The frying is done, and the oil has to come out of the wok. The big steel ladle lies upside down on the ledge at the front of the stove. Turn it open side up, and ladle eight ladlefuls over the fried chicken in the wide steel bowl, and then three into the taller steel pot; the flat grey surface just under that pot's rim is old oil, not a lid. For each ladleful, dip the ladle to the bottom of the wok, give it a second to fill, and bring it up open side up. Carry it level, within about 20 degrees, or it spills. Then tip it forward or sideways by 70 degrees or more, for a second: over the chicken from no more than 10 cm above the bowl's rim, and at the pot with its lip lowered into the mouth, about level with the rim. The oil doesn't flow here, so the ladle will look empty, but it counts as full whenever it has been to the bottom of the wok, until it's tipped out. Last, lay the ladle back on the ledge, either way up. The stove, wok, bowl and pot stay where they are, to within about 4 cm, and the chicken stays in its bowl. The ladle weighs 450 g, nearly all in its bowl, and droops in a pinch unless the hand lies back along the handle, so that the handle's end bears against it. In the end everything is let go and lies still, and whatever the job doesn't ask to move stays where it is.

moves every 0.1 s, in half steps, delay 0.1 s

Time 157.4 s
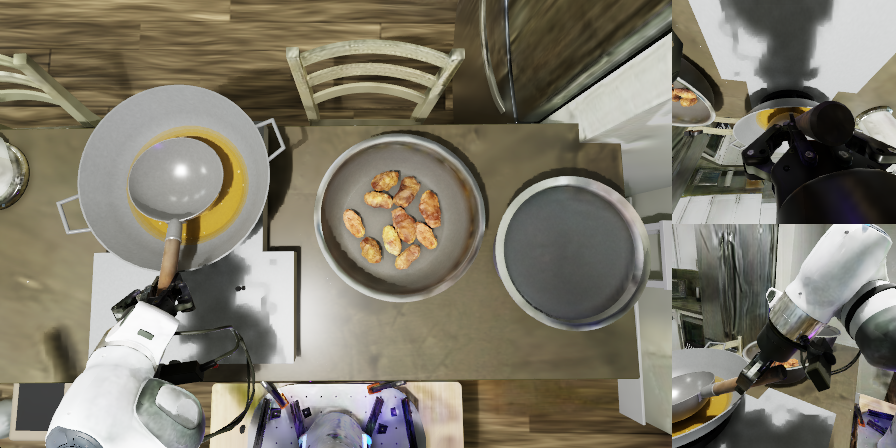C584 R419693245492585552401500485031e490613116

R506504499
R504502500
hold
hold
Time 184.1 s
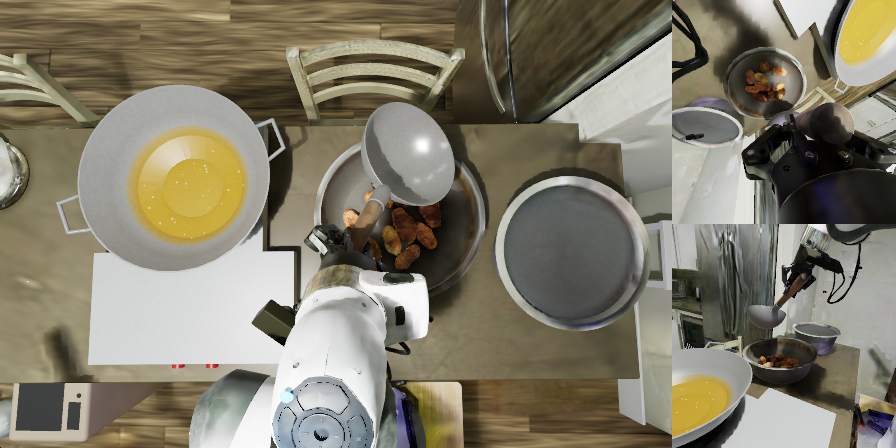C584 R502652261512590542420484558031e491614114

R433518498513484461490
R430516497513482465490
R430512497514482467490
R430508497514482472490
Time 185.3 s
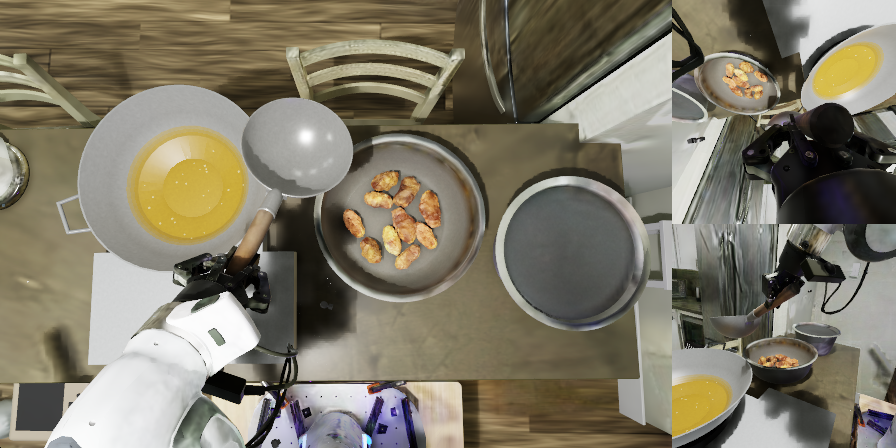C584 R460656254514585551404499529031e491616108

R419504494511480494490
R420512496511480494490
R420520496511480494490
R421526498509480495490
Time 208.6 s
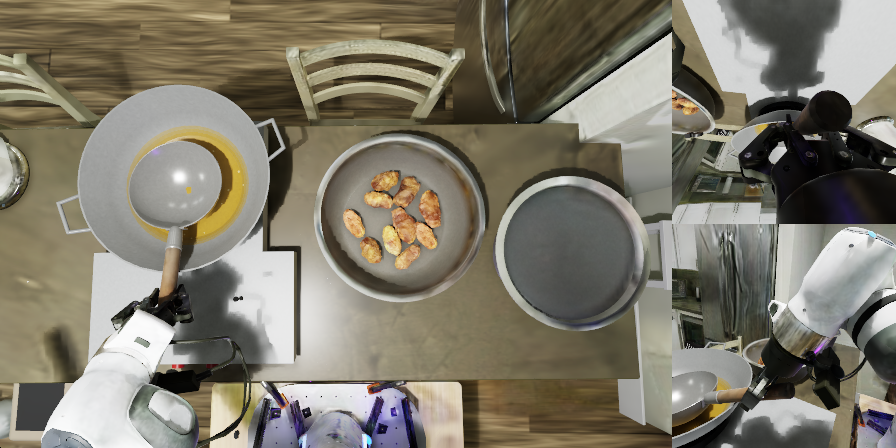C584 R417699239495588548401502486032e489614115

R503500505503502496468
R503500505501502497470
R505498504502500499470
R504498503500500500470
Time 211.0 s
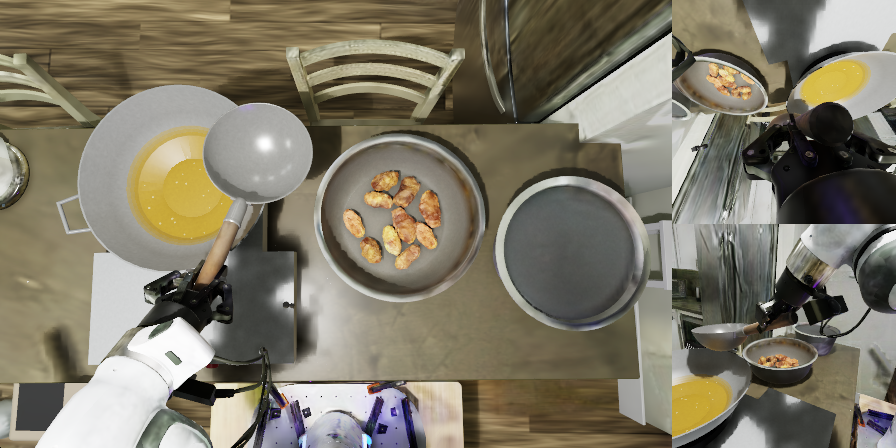C584 R451667251517580558404501527031e485619102

R592466513511518499490
R592472513511518499490
R593476511511520499490
R590478510511520499490
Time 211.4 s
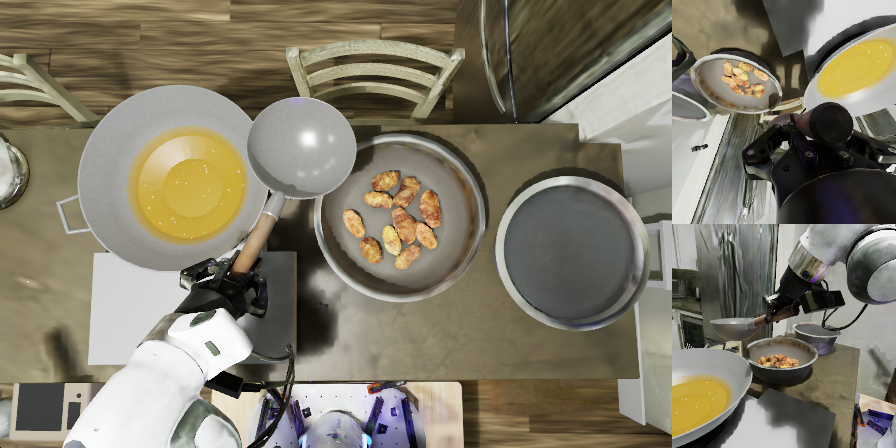C584 R466666255524579556407501537031e484619103

R592480509511520499490
R591482507510520497490
R591484507510520497490
R591486507510520497490
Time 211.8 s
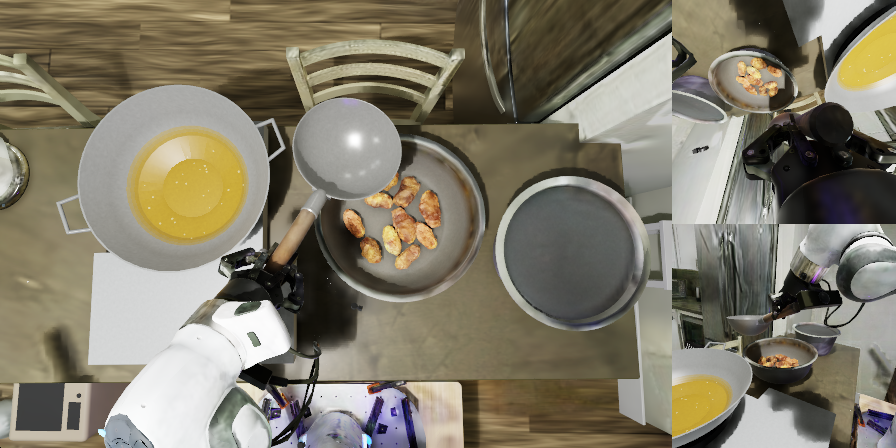C584 R483667257532579552413502550031e481619104

R589486508510520497490
R587488509509520500490
R585490510509520500490
R586492512509520500490
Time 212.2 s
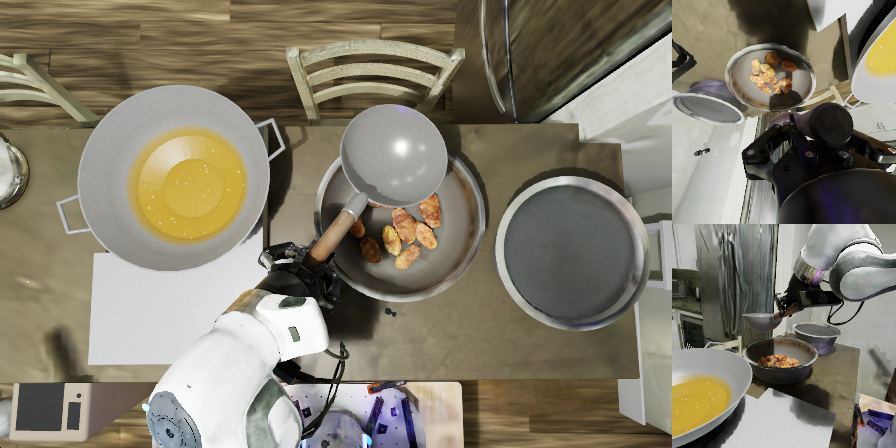C584 R498668258538579548420502561031e478619106

R585494513508520498490
R585496513510520497490
R585498513510520497490
R585496513510518497490
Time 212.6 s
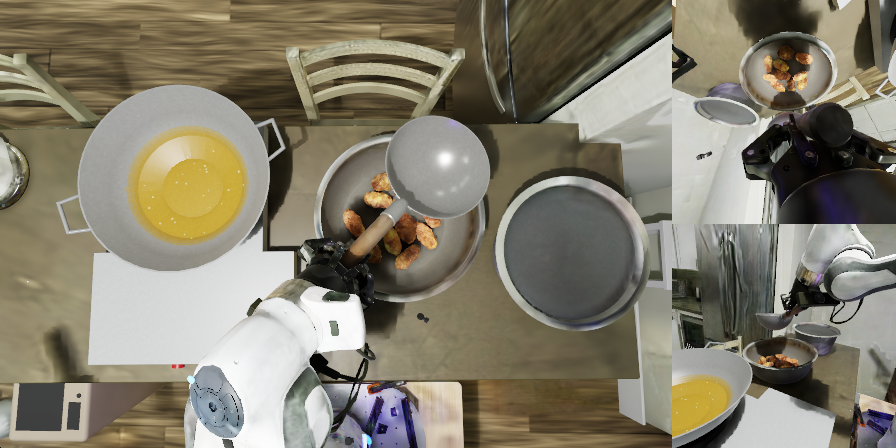C584 R511670257544579542428503570031e477618110

R585496513511518499490
R585496513512518498490
R583496514512518498490
R581498510511518496490
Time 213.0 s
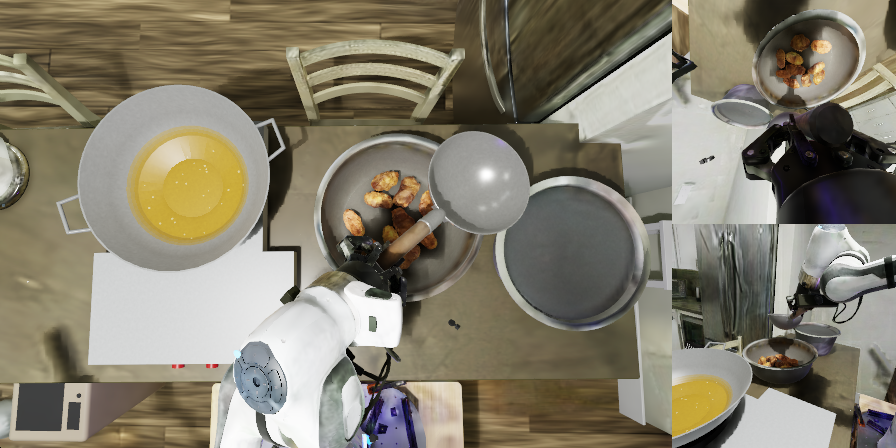C584 R528673256550579535440503580031e475616115

R583500509511518496490
R582500508511520496490
R583500505511520496490
R582500503512520498490
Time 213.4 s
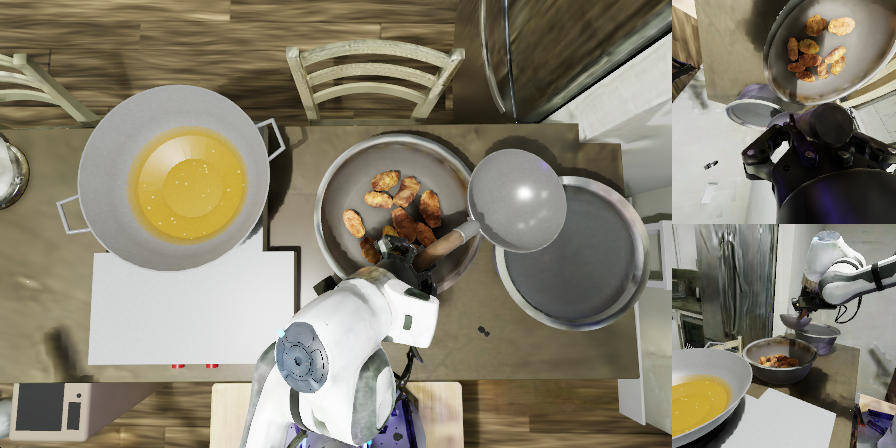C584 R540676254555579528450503587031e475615119

R580498504512518498490
R581498501514518501490
R581496499518518504490
R580496497519518506490
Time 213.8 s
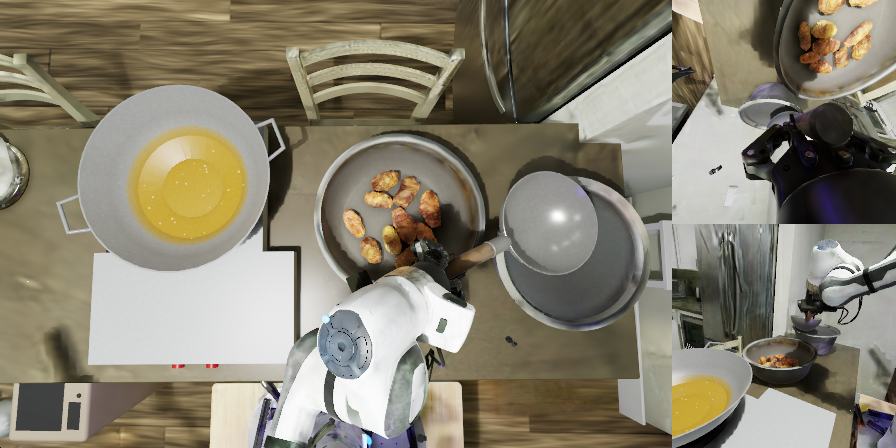C584 R554679250556579522463501593031e476614124

R576486493526518513490
R572478490532516521490
R557460492538510532490
R543444495539504538490
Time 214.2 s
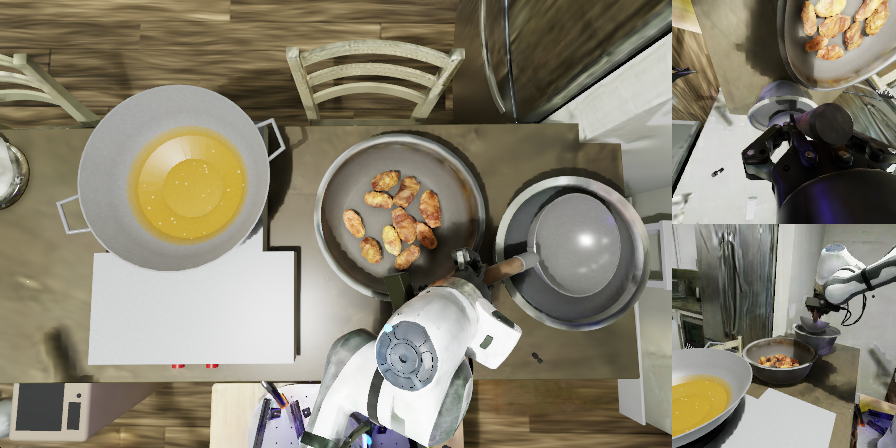C584 R569680245549584524478486596031e480613124

R530432497539496542490
R521420500541492541490
R517416498539490542490
R515416494539490542490
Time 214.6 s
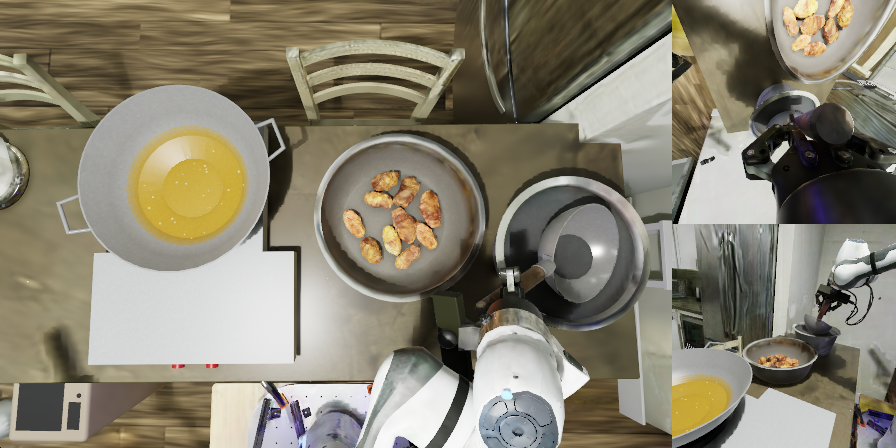C584 R577673241530588538486465593031e485613120

R516418491538490545490
R520418491540490544490
R525422491540490544490
R528424494540490544490
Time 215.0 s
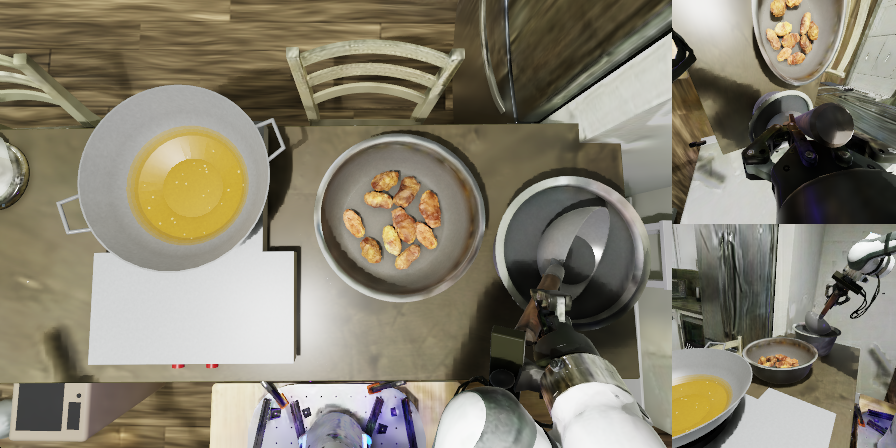C584 R582666236511586550495450587031e490613117

R534428495540492544490
R537434500539492542490
R527446512531492531490
R525454516528492526490
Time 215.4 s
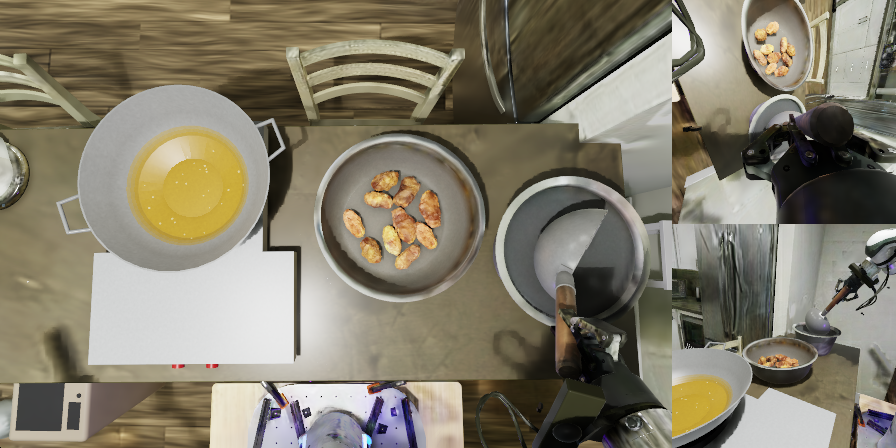C584 R588660230492578563508438578031e496613116

R520458521526494522490
R518458520526494522490
R519458517524494519490
R513460520521494513490
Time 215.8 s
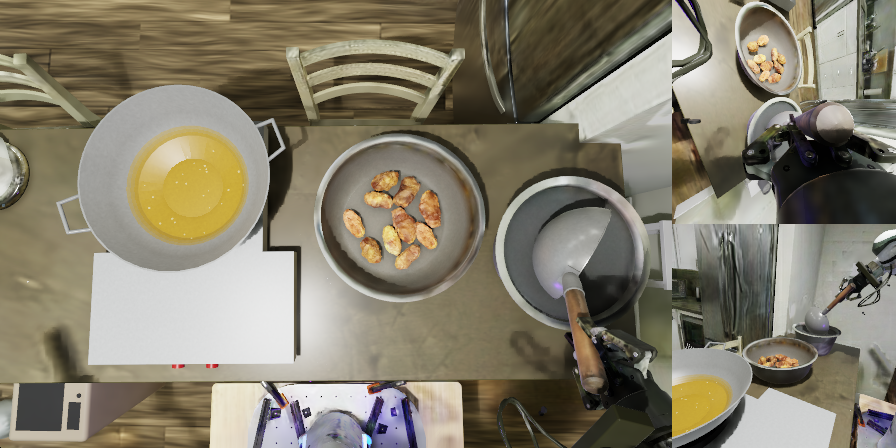C584 R592658228484572568516434574031e500612118

R510462522522494511490
R508464523522494511490
R507464521522494511490
R508464518521494513490
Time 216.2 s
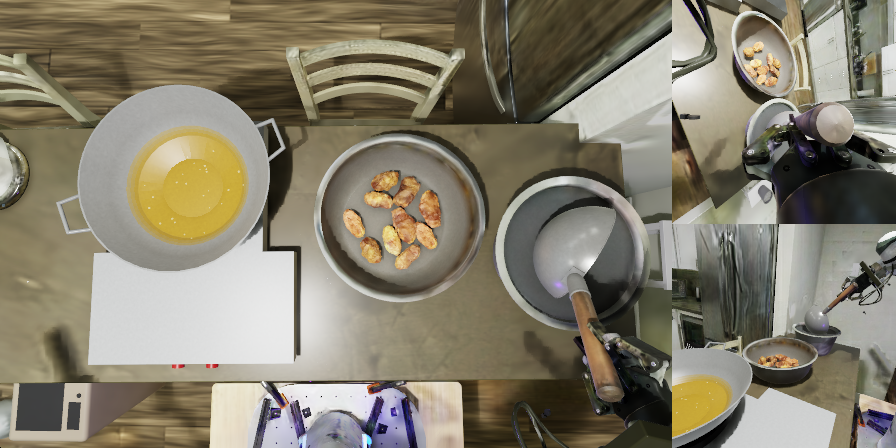C584 R594657227479568571519432571031e503612119

R506464519519496510490
R504466523517496506490
R499466528515496503490
R495466528514494501490
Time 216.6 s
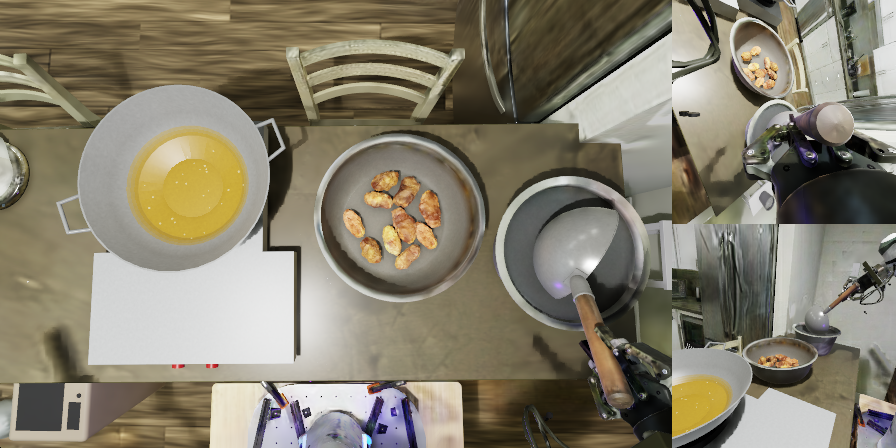C584 R596657226477565572522431569031e505612121

R493466529514494501490
R492468527516496500490
R494468526516496500490
R494474522514496501490
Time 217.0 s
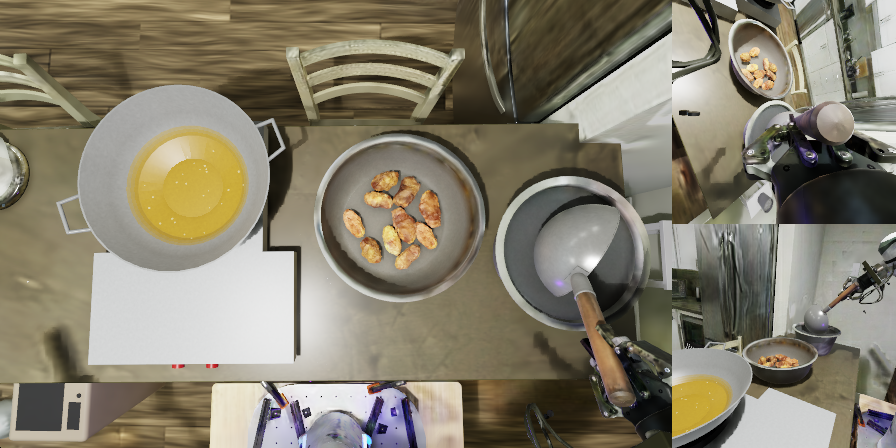C584 R595655227476563574522429568031e505612121

R496482514509498500490
R498490505
R498496501
hold
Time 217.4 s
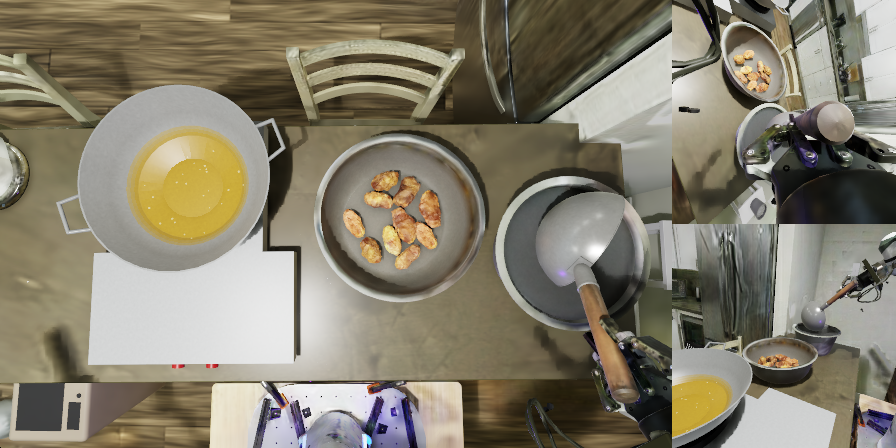C584 R595653229475560576521427565031e506612121

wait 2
R488496511498496496490
R479490523495490491490
R459482541491482484490
R444478551487476477490
R432480555484472470490
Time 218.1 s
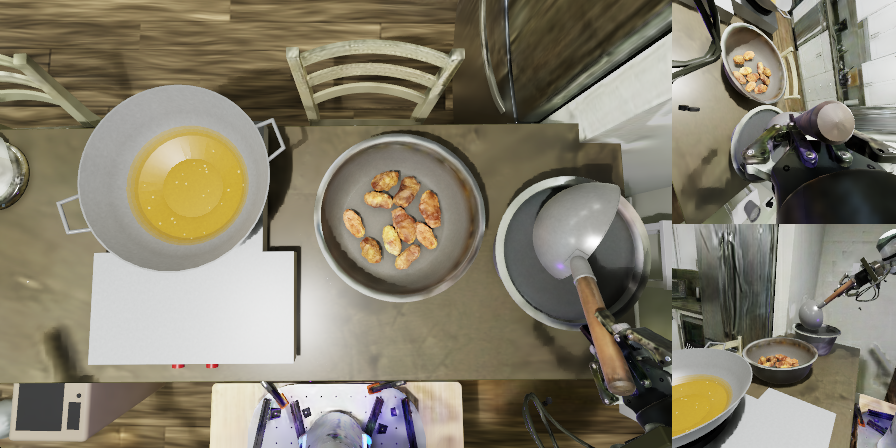C584 R590650235473562573512427567031e506612122

R429484553484470467490
R427488545485468465490
R426490540485468465490
R425494534487468464490
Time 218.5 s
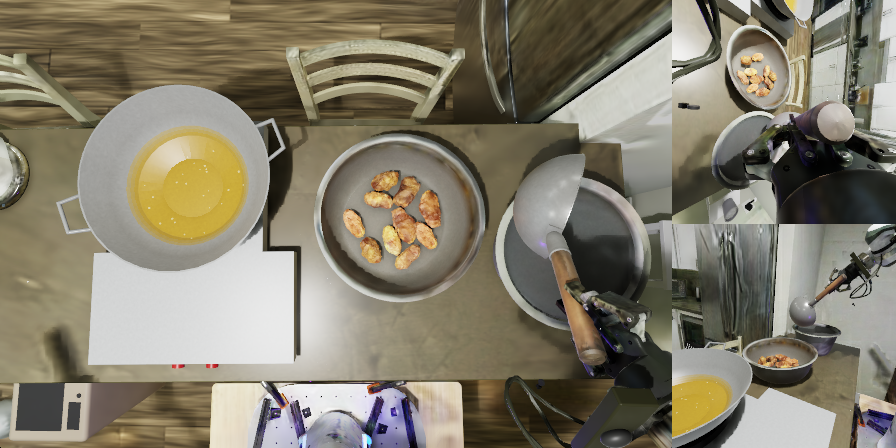C584 R578647244471571565490431571031e505611123

R424496532489468463490
R422498529490468462490
R423500526492468461490
R423502522496468459490
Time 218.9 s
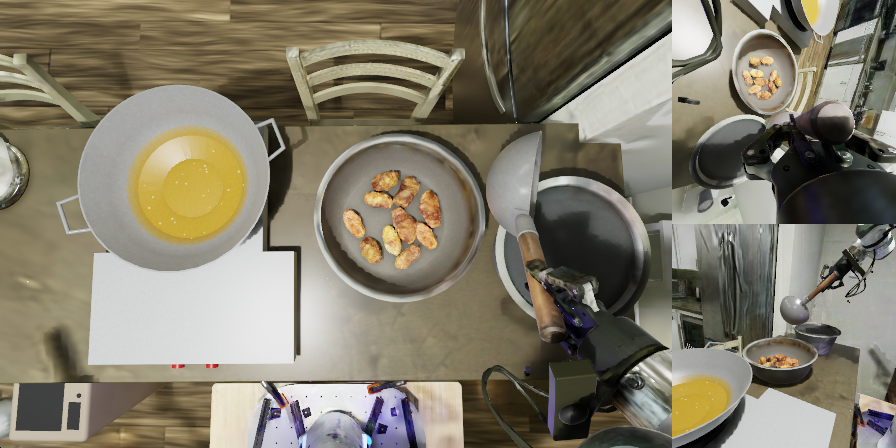C584 R563646251472578556463438569031e503611123

R422506520497468458490
R422512516501468456490
R420516512504468457490
R419520506505468456490
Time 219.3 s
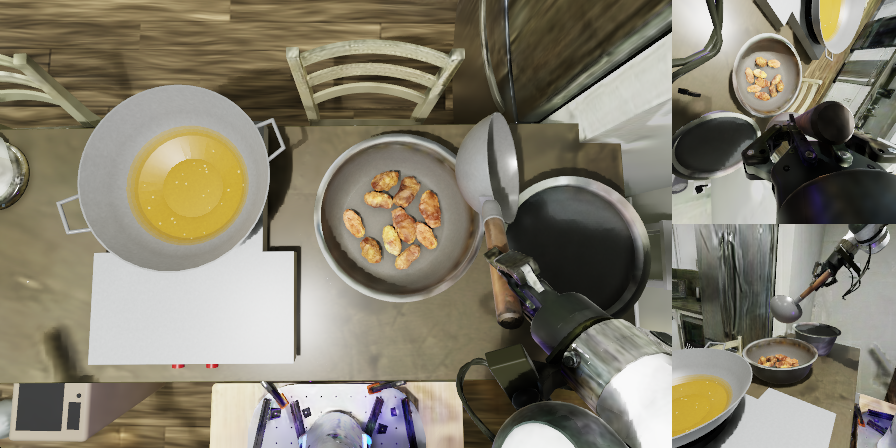C584 R551645254476582551443445562031e501612120

R417520502506466458490
R417524498508466457490
R417526495512464455490
R420530491514464456490
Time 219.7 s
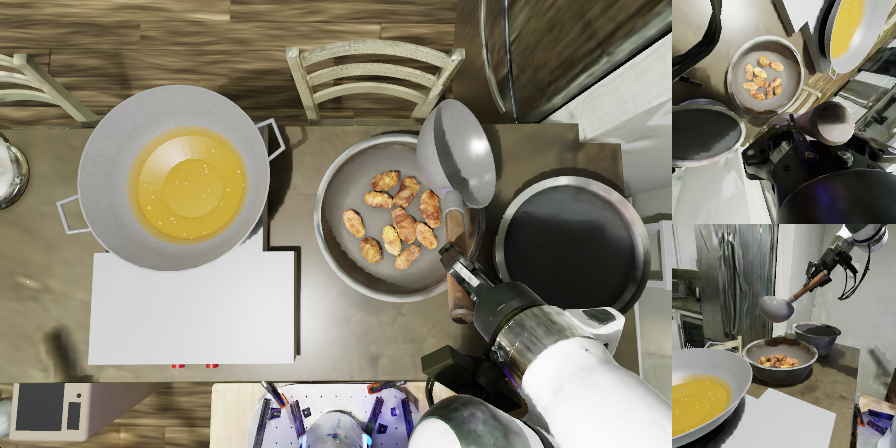C584 R536647255481585550424455547031e499613114

R423532488517464456490
R422536483520464457490
R426540481522462456490
R427544479524462457490
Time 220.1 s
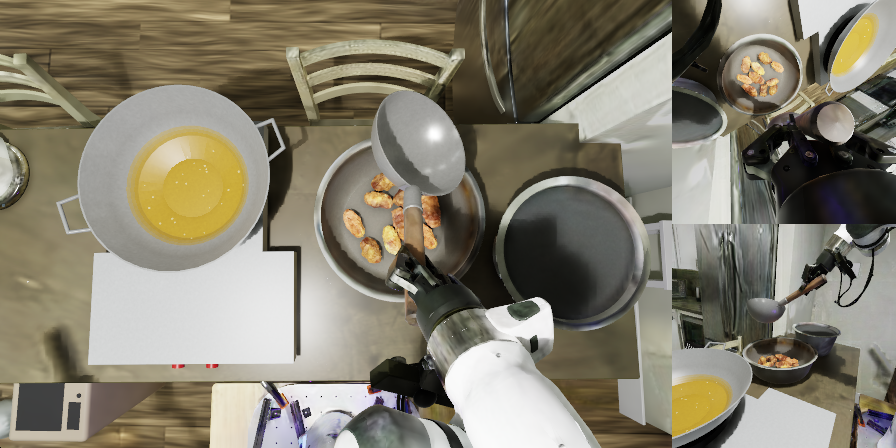C584 R521651254485583554408468524031e498617105

R427546476527462458490
R431550474530462459490
R432552471531462460490
R434552470532460462490
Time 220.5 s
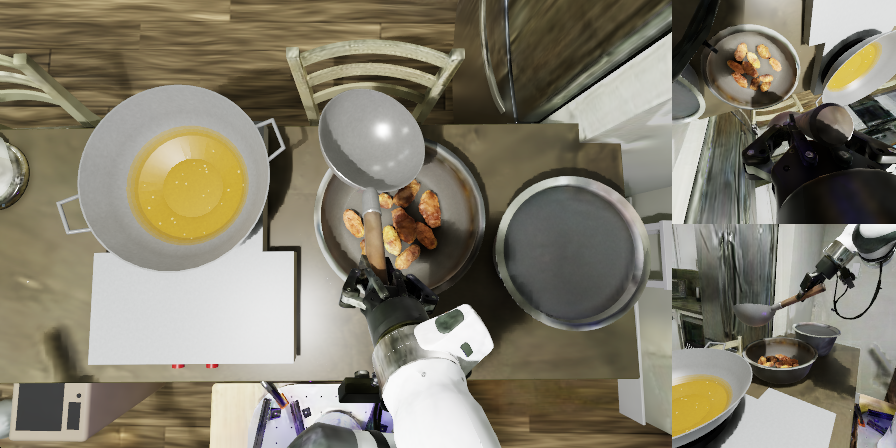C584 R509656252485579559402479503031e499621096

R434550470533460464490
R431542470531456469490
R428536469531454474490
R425522468524450482490
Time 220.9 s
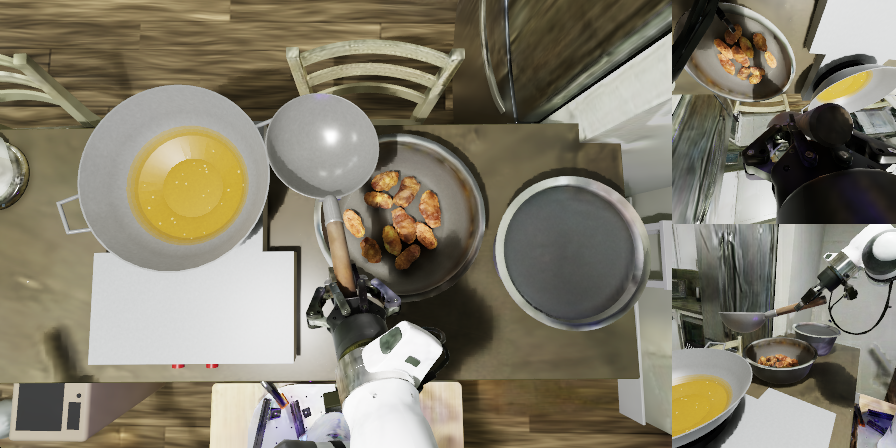C584 R497664248480574565403492479031e505627088

R423512467521448488490
R420502466516446491490
R417498466513446495490
R415498462510444497490
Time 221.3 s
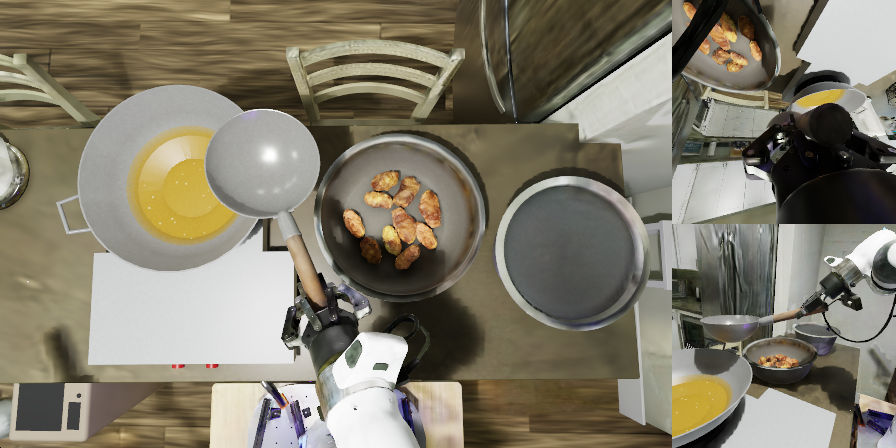C584 R485665244465571562412497453031e517632086

R413498459507444496490
R414498456505444497490
R414494456505444497490
R416490455504444500490
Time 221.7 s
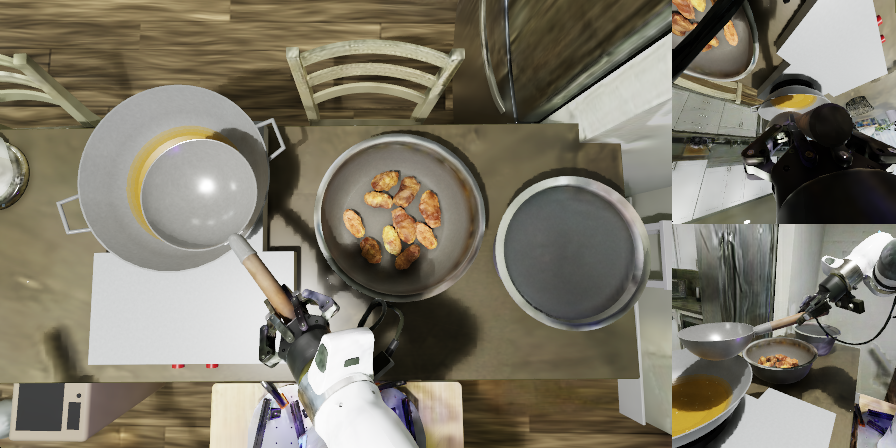C584 R471667237449570550429498430031e529635089

R417488457504444500490
R417486457504444500490
R418488458504444500490
R418492458504444500490
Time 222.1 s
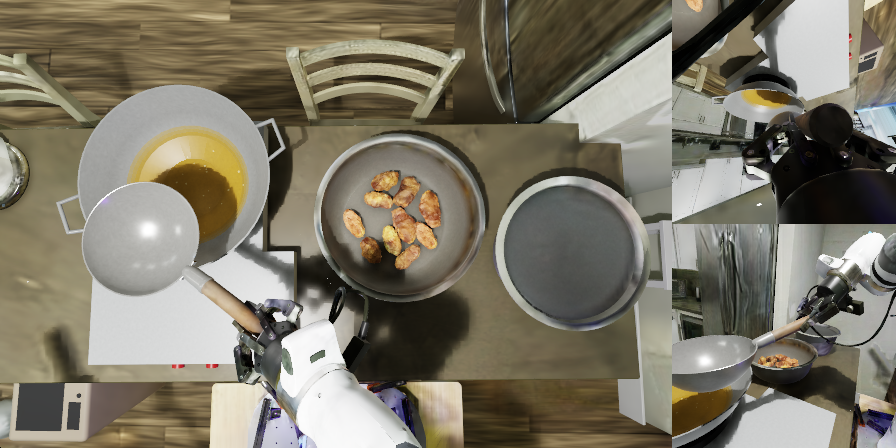C584 R457667230436570533452498412031e539635096

R420500462504446500490
R426518465504450498490
R432536471502454499490
R442554477501460497490
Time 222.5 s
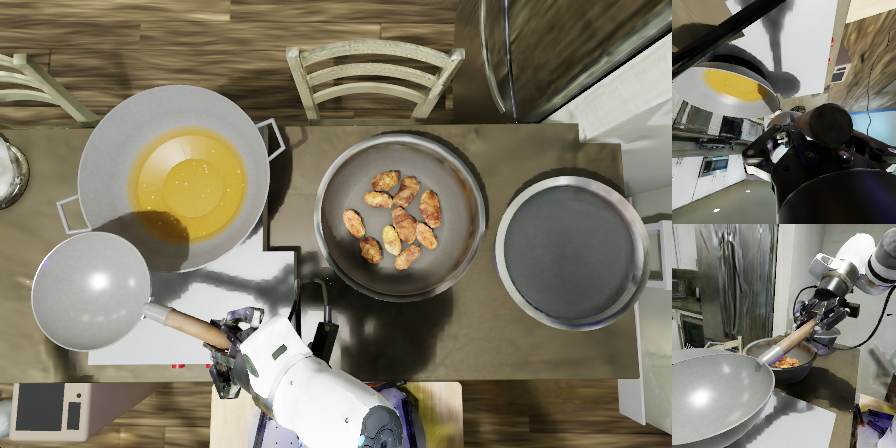C584 R445669222429569516478499402031e546635105

R448568481501464497490
R454576482501468497490
R465586487502478499490
R474592494504486500490
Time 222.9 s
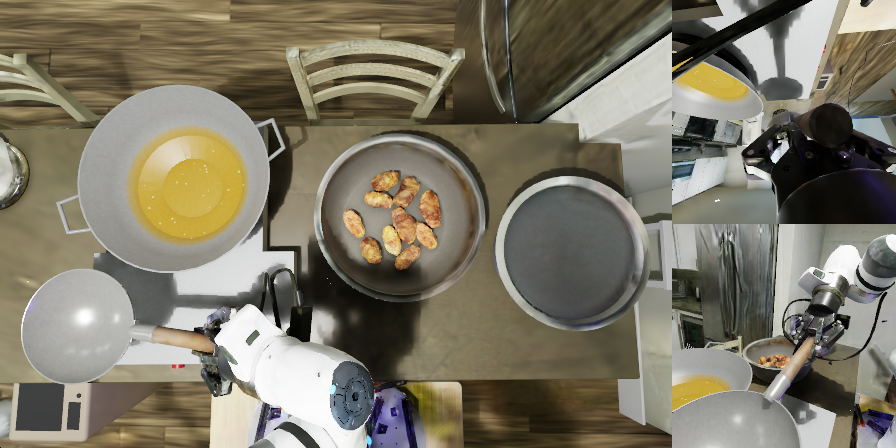C584 R438680218428569501496498400031e548632115

R482592501504492500490
R489596504504496500490
R494594506
R495586507
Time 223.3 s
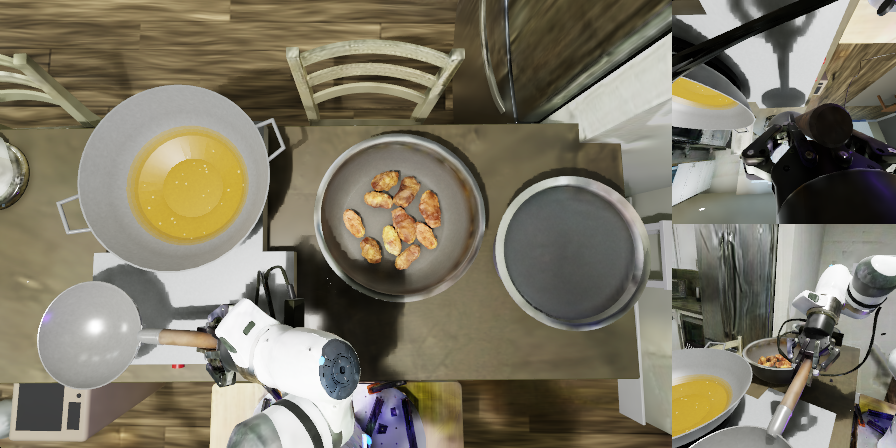C584 R436694217428570498501498400031e548630120

R497568506
R496556505e490488515
R496546505e488488511
R497540506505502502490
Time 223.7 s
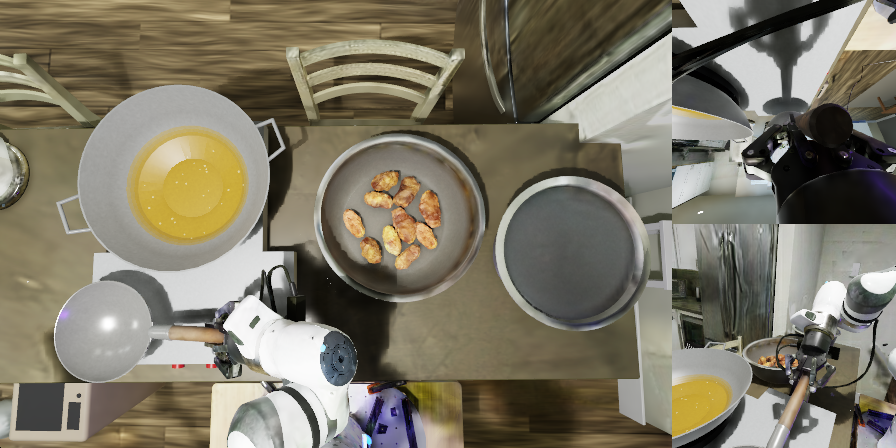C584 R436703217428570498501498400031e547628123

R498536505
R498526505
R497520504
R497518504
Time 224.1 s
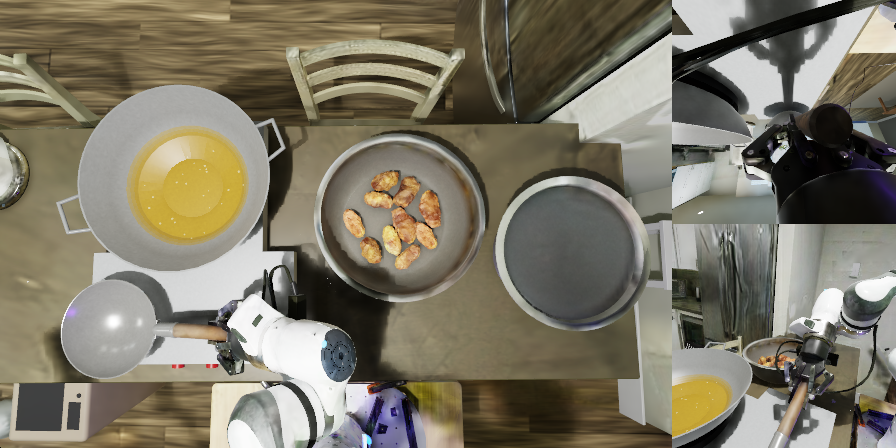C584 R436708218428570498501498400031e546627125

R497520504
R499522503
R499518503
R499516503
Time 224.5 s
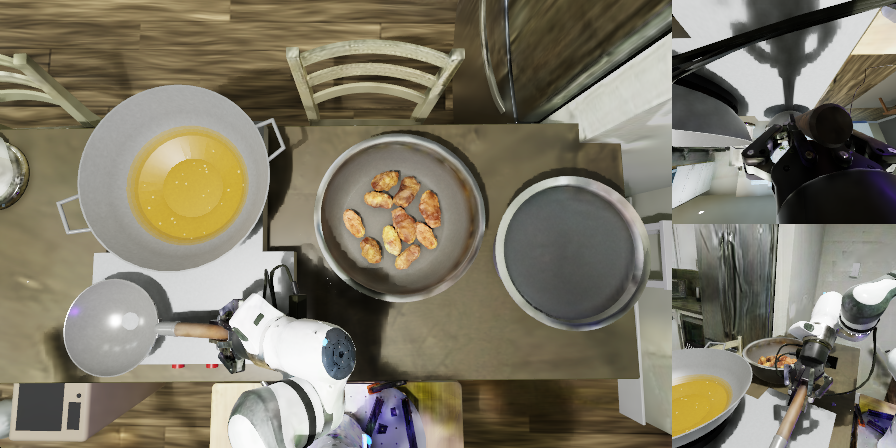C584 R435710218428569498500498400031e546627126

R499516503
R499514503
R500514500
R500514500
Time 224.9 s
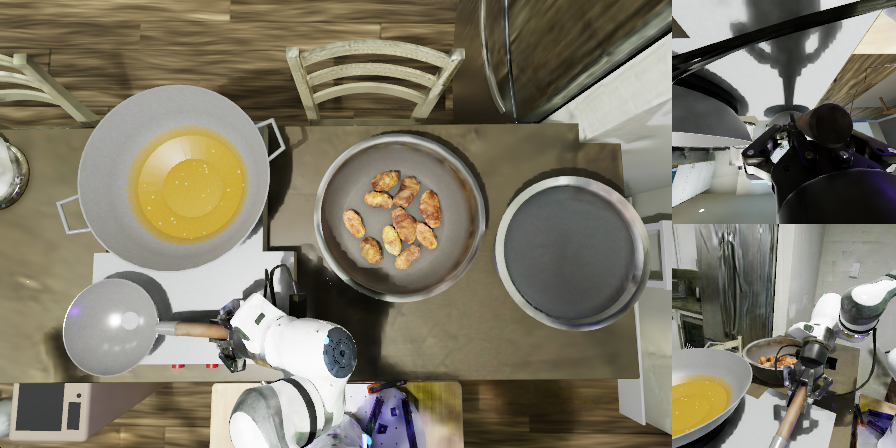C584 R435710218427569499500498400031e546627127

R500512500
R500512500
R502510499
R502510499
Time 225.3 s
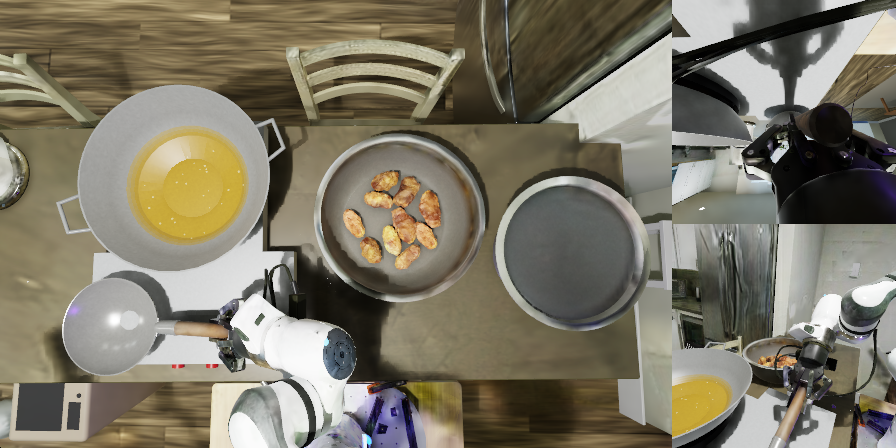C584 R435711218427569500500500400031e546627127

R502508499
R502506499
R502504499
R502504499
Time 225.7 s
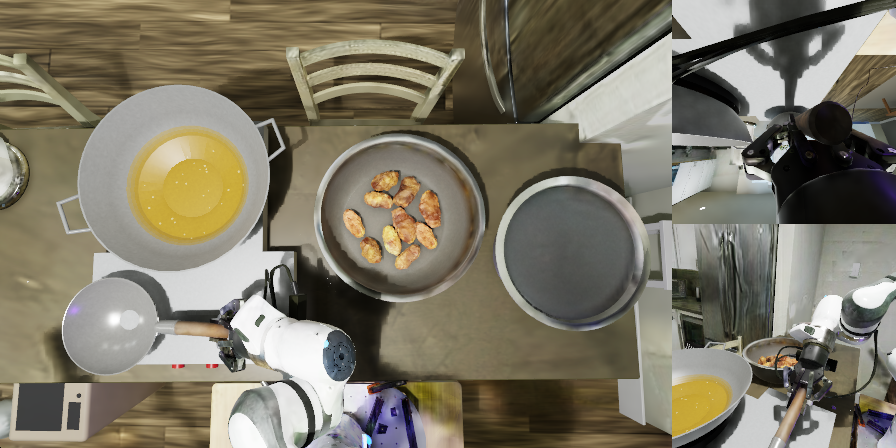C584 R435712218428569500500500400031e546627127

R502504499
R502504499
R502504499
R502504499
R502504499
R502504499
R502504499
R502504499
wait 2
R502502499499500498518
R502500499500500500518
R502500499500500500518
R500496500500500500511
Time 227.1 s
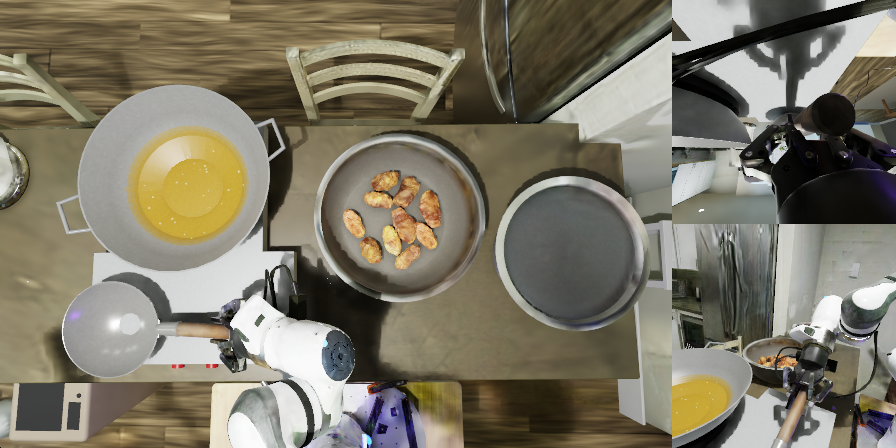C584 R435713218428569500500500400047e546627127

R501494502
R501494502
R501494502
R501494502
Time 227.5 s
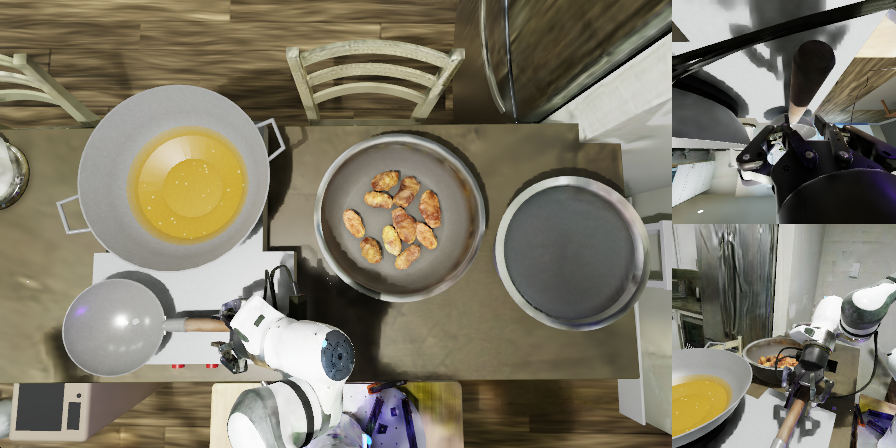C584 R435713218428570500500500400049e546627127

R501494502
R501494502
R501494502
R501494502
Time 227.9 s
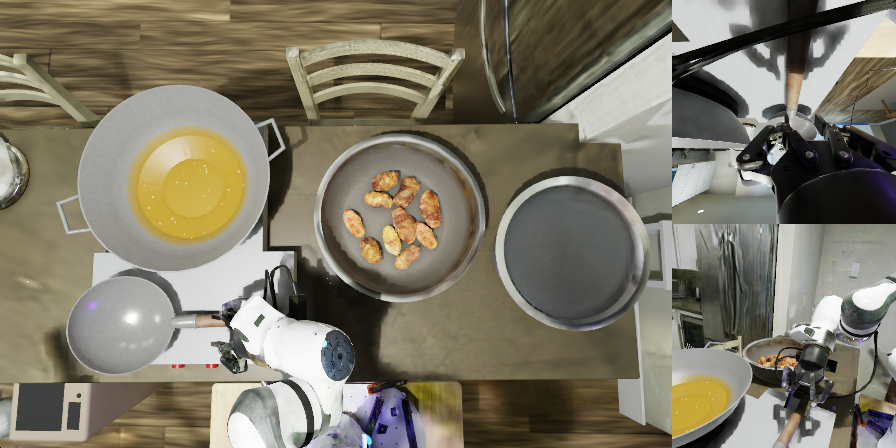C584 R435713218428569500500500400049e546627127

R504476503500500500514
R508458502500500500514
R518424508498500501537
R527400512498498501528
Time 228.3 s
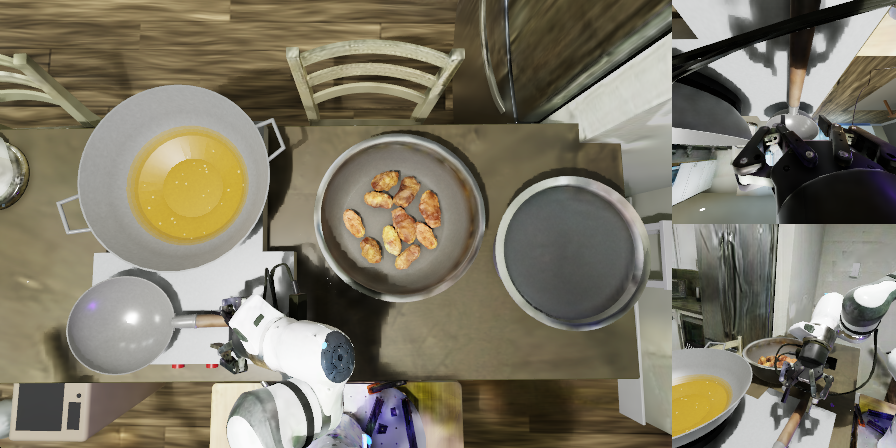C584 R436708220428570501499501400063e546627125

R534388525496498502526
R537386534496498502517
R532410533496498500507
R524436528
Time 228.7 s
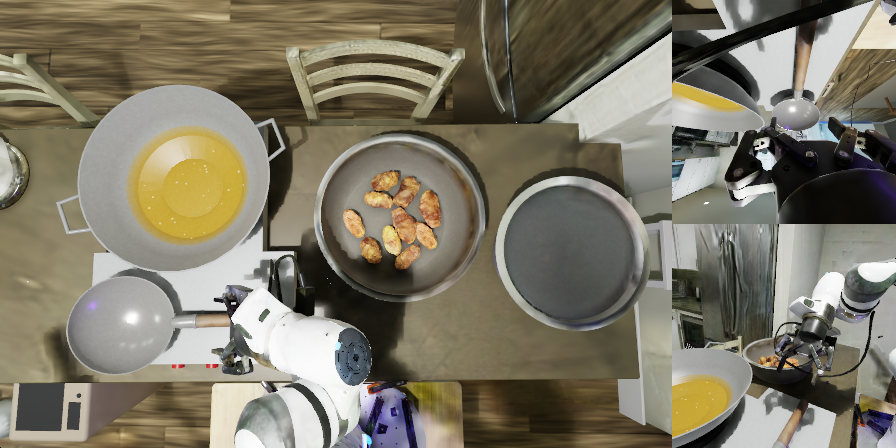C584 R441691225427569503498502400088e546629120

R514468513496496497500
R506490503496496497500
R502502499496496497500
R500508496495496498500
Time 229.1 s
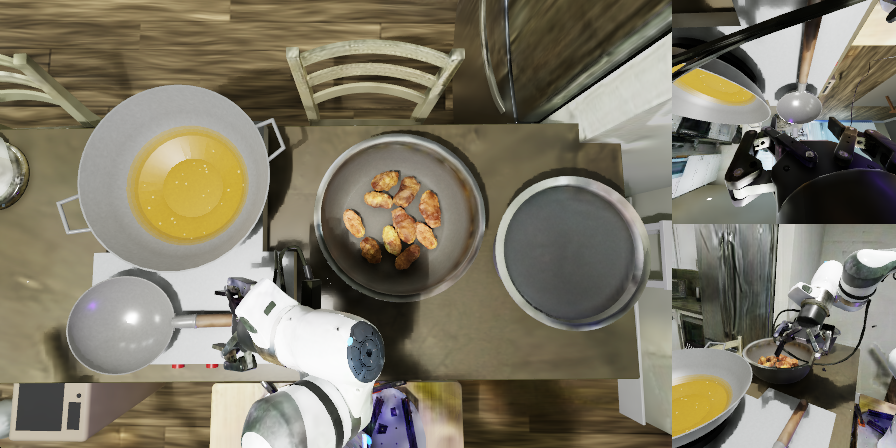C584 R443686227427568503498502400088e546629120

R500508496495496498500
R500508496495496498500
R502506499
hold
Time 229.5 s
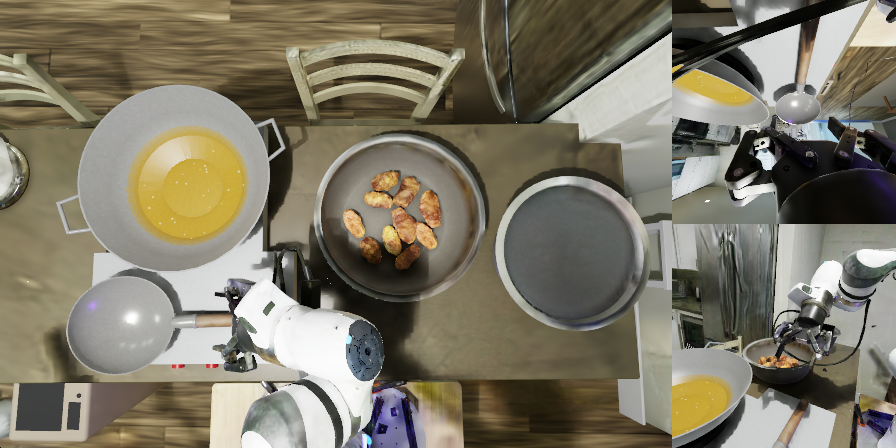C584 R443687226428569501499501400088e546628120

hold
hold
hold
R496498500
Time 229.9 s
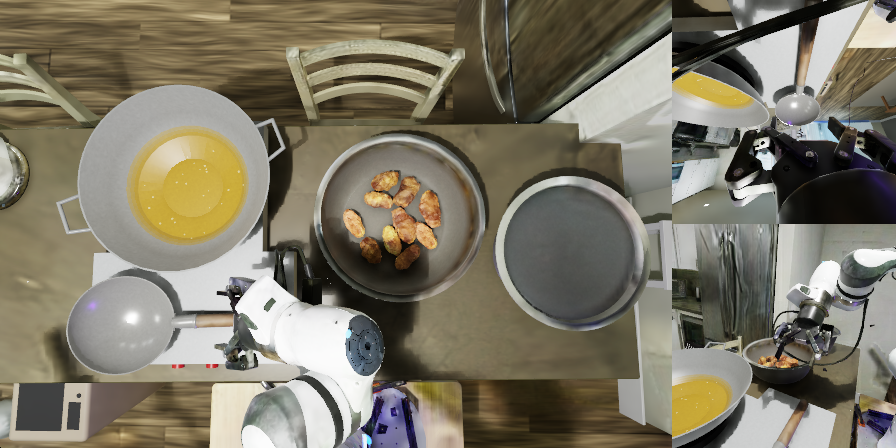C584 R444687227428570500499499400088e545628121

R495496498
R495496498
R495496498
R495498498
R496498497
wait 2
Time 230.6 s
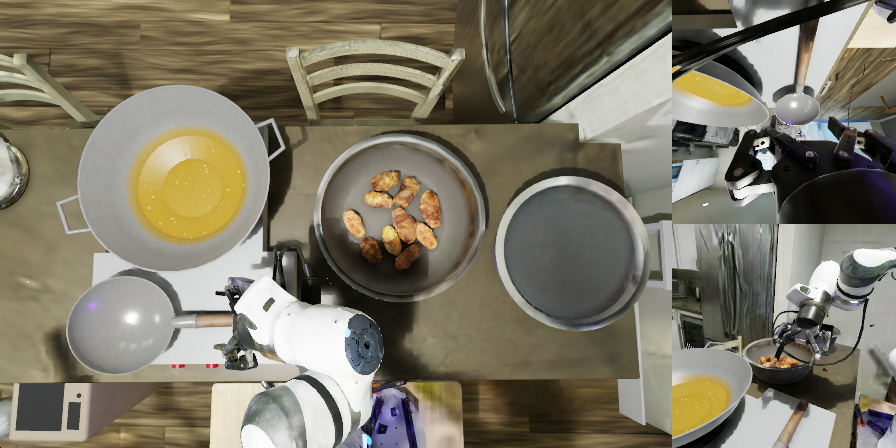C584 R443687227428569500500500400088e545628121

hold
hold
hold
hold
